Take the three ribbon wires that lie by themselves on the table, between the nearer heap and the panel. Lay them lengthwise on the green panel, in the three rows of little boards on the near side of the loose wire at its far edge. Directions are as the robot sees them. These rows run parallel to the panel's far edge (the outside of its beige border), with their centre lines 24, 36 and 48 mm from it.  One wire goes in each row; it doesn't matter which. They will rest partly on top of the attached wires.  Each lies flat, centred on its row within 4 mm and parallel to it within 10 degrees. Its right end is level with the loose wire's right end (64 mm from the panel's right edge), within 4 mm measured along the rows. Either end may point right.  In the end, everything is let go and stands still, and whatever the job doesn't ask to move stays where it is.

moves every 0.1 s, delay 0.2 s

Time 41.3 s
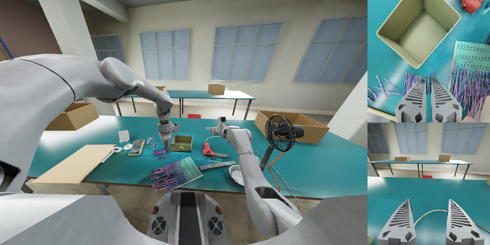C527 R568610445500543590600500500119e558590288 L475633394501600500553500415013e463499328 E500527

L498503501
L497501501
L497501501
L497501501
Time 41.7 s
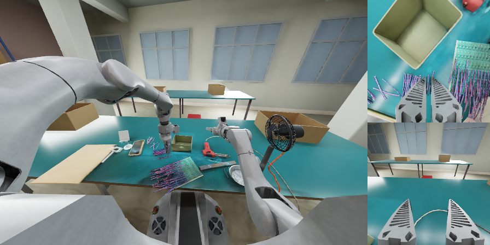C527 R568610445500543590600500500119e558590288 L475634394501600500553500415013e463500328 E500527

L497501501
L498501500
hold
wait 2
L500505500
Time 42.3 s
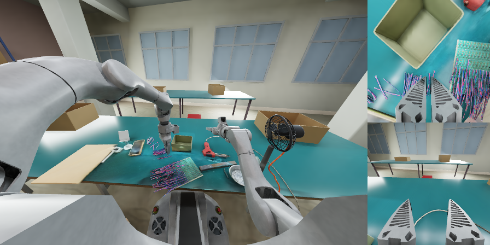C527 R568610445500543590600500500119e558590288 L474635394500600500552500415013e463501328 E500527

L500508500
L500508501
L500505501
L500505501
L501505502
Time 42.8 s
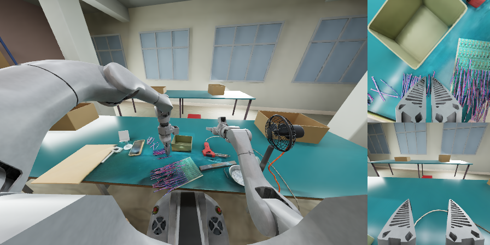C527 R568610445500543590600500500119e558590288 L474637393500600500552500415013e463502329 E500527

L501505502
L501503501
L501503500e497500501
L501502501
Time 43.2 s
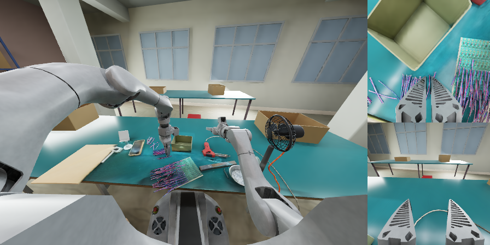C527 R568610445500543590600500500119e558590288 L474639394500600500552500415013e463504329 E500527

L498502499
L497502499500500500495
L497502499500500500495
L498502498500500500495
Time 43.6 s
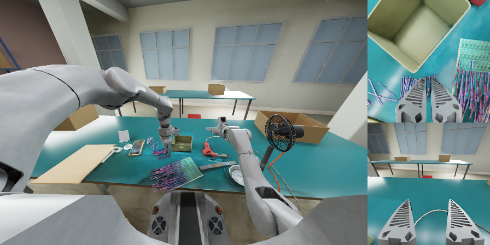C527 R568610445500543590600500500119e558590288 L475639395501600501552501415009e463504329 E500527

L499501497499500500495
L499501496
L500501496
L500501497
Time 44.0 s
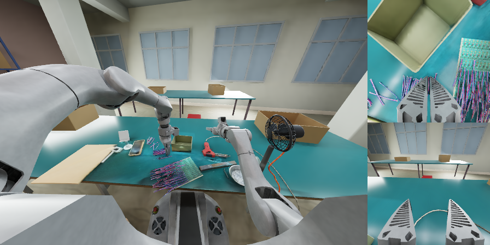C527 R568610445500543590600500500119e558590288 L474639395501600501552501414004e462504329 E500527

L500501497500499501508
L500501497
L500501497
L500501497
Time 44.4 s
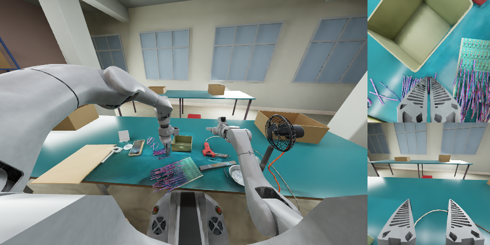C527 R568610445500543590600500500119e558590288 L474639395500600502552502415004e462504329 E500527

L500501497
L500501497
L500501497
L500501497
L500495497
L500489497
L511480493498499501500
L522474486498498503500
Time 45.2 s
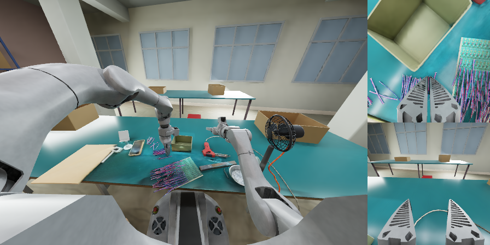C527 R568610445500543590600500500119e558590288 L474638394500600502552502414004e463502328 E500527

L531481483498499503500
L531490482498499504500
L524496487499499503500
L524500485499499503500
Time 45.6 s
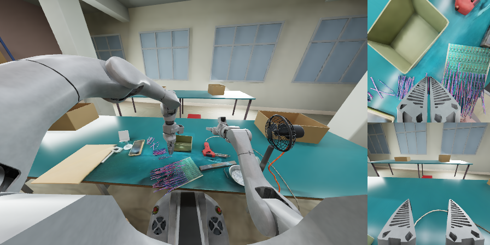C527 R568610445500543590600500500119e558590288 L484631388495600498554501416004e469499327 E500527

L526502483499499503500
L524502485498499503500
L519504488498499503500
L518507488
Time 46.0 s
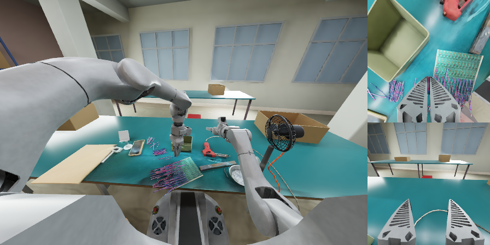C527 R568610445500543590600500500119e558590288 L493631382491600497555502416004e476500325 E500527

L516507488499500501500
L512505491499499502500
L511504493
L509504493
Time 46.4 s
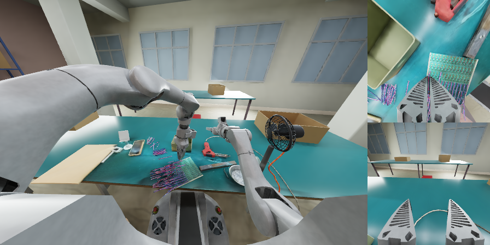C527 R568610445500543590600500500119e558590288 L498634379488599496555503416004e482504323 E500527

L505504496
L503505498
L502506499
L501506500
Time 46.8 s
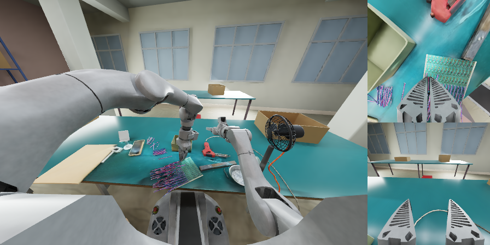C527 R568610445500543590600500500119e558590288 L500636377488599495555503417004e485506323 E500527

L501506500
L501503501
L501501501
L502500501
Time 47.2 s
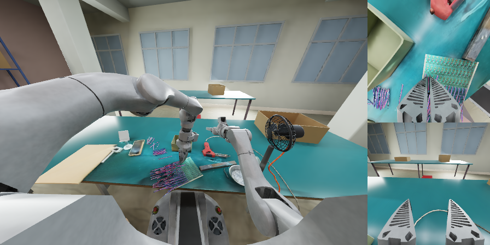C527 R568610445500543590600500500119e558590288 L500638377488599495555503417004e485508323 E500527

L502500501e504502498
L502500500
L504498501
L504498500
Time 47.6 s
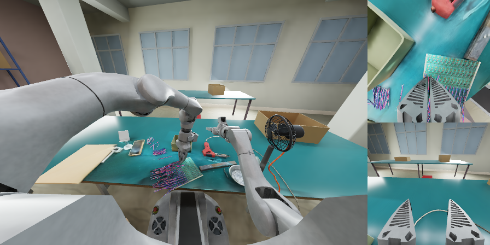C527 R568610445500543590600500500119e558590288 L500638377488599495555503417004e486508322 E500527

hold
hold
hold
hold
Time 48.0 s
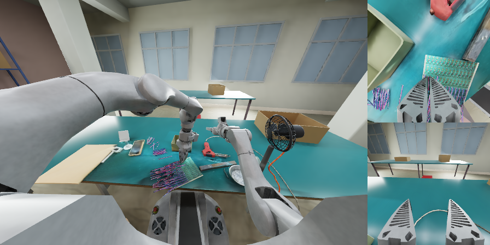C527 R568610445500543590600500500119e558590288 L500638377488599496555503417004e486508322 E500527

hold
L501501500499503500500
L502501501498506500500
L502501502499505500500
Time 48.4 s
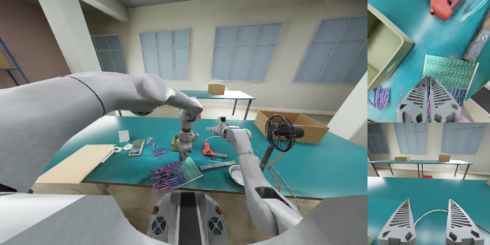C527 R568610445500543590600500500119e558590288 L500638377488599495554502416004e486508322 E500527

L502502500
hold
hold
hold
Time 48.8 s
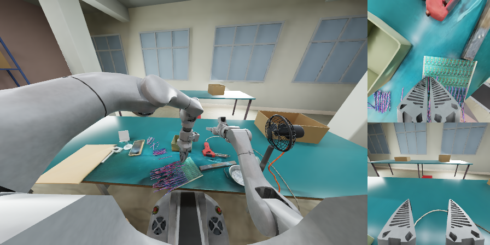C527 R568610445500543590600500500119e558590288 L501638377488599494551501414004e488509321 E500527

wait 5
L500500501500500500514
L500500500500500500508
hold
hold
hold
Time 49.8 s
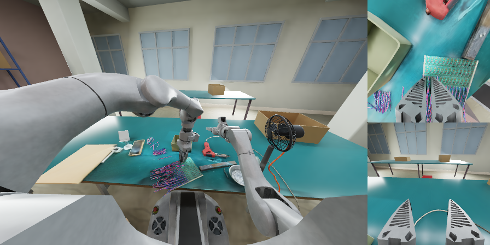C527 R568610445500543590600500500119e558590288 L501638377487599495550502414013e488509321 E500527

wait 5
L500500500500499500495
L500500500500499500495
L500500500500499500495
L500499499500500500495
hold
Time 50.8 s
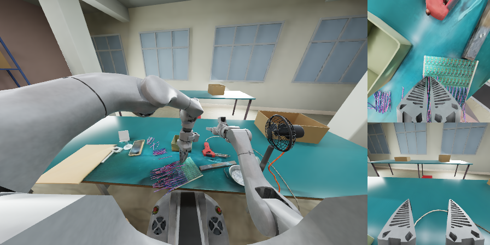C527 R568610445500543590600500500119e558590288 L501638378488599495551502414003e488509321 E500527

hold
hold
L500500500500500500508
hold
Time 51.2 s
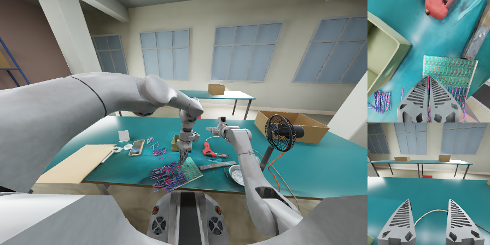C527 R568610445500543590600500500119e558590288 L501638377487599495550502414003e487509321 E500527

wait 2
L500499500
L501497499
L501498499
L500500499
L500502499
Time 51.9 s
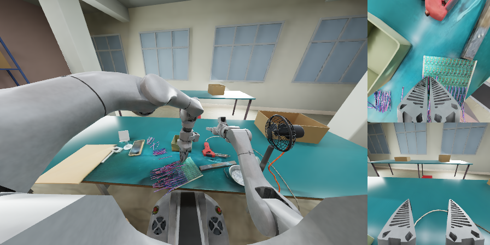C527 R568610445500543590600500500119e558590288 L501637377488599495550502414003e487508321 E500527

L500502500
hold
hold
hold
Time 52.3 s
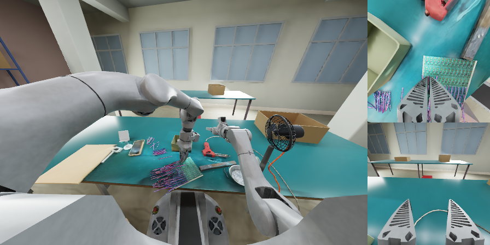C527 R568610445500543590600500500119e558590288 L501638377488599495551502414003e487508321 E500527

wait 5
L500500500500499499500
L500501499
hold
hold
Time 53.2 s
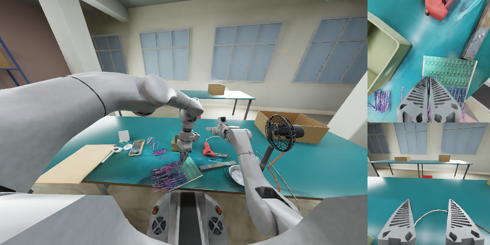C527 R568610445500543590600500500119e558590288 L501638377488599495551502414003e487508322 E500527

L502500500500500499514
L501500500500500499508
hold
hold
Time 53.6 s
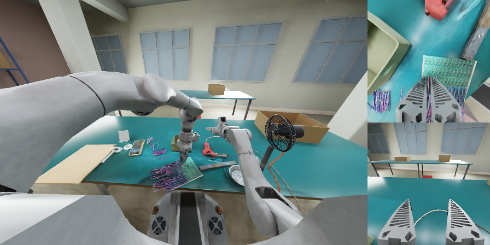C527 R568610445500543590600500500119e558590288 L501638377488599495551501414013e486508322 E500527

hold
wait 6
L500495500
L500490500
L487486503500502499505
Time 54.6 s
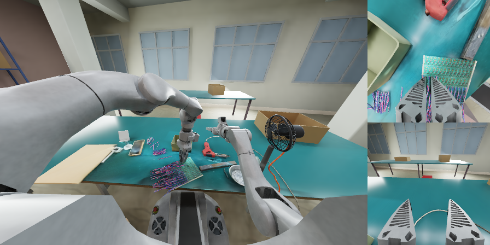C527 R568610445500543590600500500119e558590288 L502637377489599495551501414012e484505322 E500527

L473484505501504498505
L471484509502504498500
L470488509501504497500
L464493511502505497500
